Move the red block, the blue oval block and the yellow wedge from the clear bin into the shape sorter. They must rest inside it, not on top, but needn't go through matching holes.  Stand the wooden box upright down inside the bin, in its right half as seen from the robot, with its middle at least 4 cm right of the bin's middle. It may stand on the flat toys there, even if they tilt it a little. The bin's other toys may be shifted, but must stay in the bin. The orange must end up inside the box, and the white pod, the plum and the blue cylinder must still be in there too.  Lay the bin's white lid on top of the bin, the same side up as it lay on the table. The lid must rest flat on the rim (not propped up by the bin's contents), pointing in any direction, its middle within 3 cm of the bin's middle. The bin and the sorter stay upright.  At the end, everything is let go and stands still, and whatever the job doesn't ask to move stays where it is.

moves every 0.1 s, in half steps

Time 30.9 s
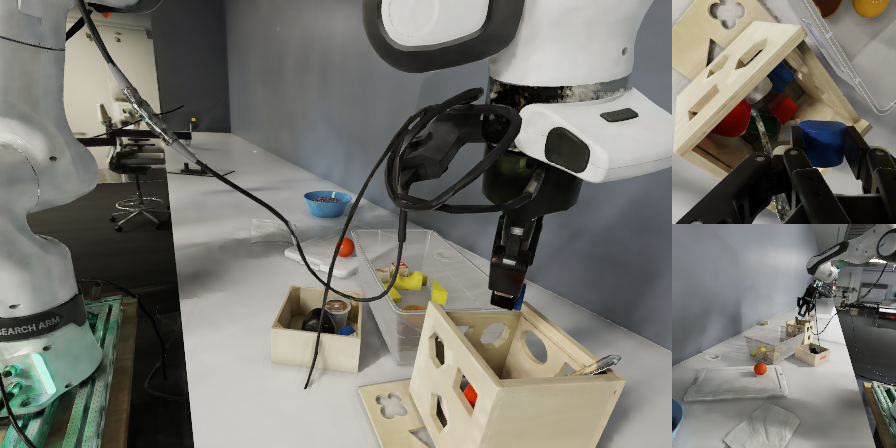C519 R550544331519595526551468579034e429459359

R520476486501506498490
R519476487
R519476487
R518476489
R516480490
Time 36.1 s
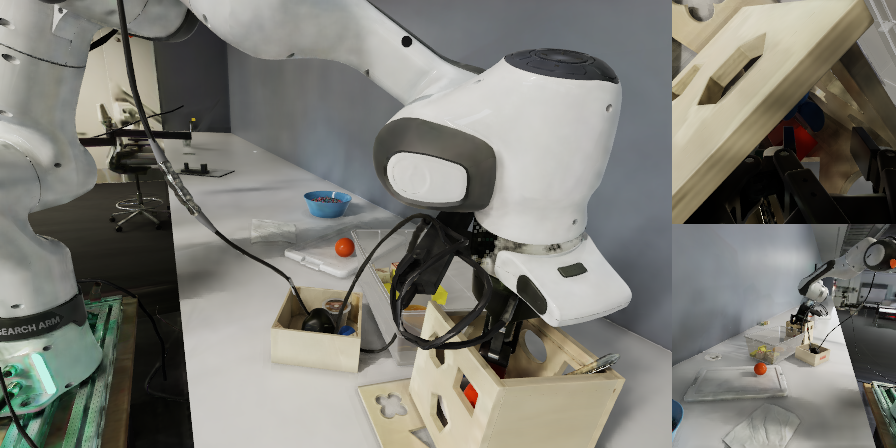C519 R556571337521594527553466578045e438465359

R487390481
R481354473
R480348501493490505500
R480356530485482505500
R486404559481478507523
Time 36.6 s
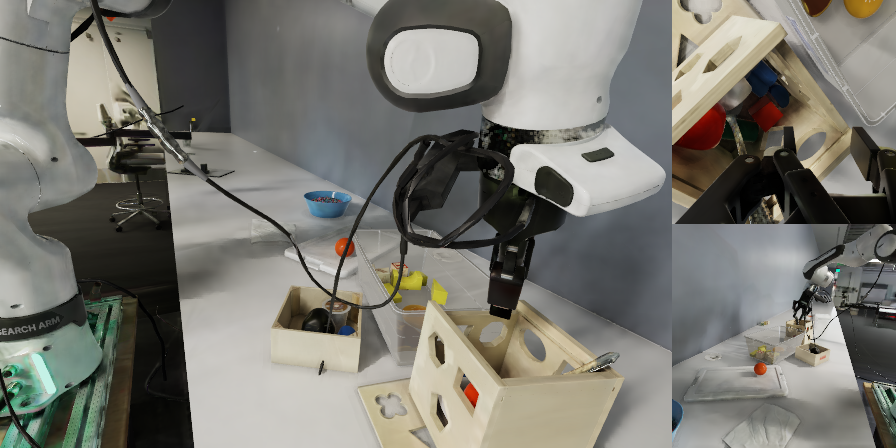C519 R554547339521594528546465582047e430459360

R495446580479478506523
R499478587481478507521
R499498562482486508511
R497504558482486508500
R496504557481486507500
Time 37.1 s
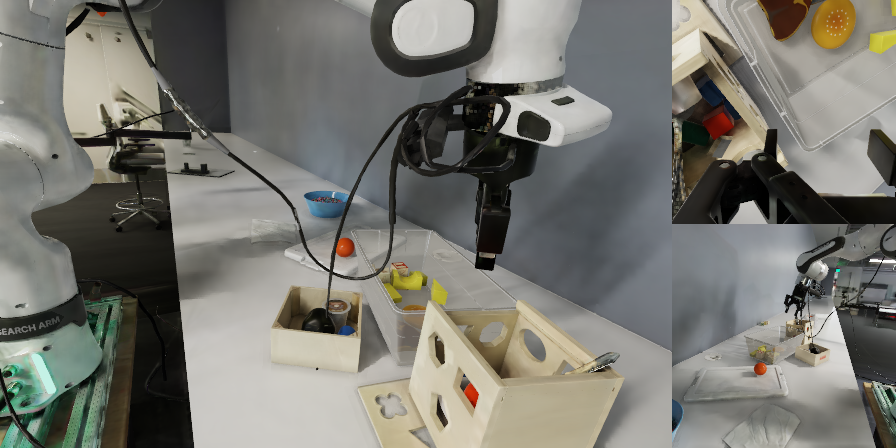C519 R554543356517596524533472590068e428457365

R498504567480484504500
R497502556483488504500
R499506557482488503500
R500510558480488501500
R502516568479486500500
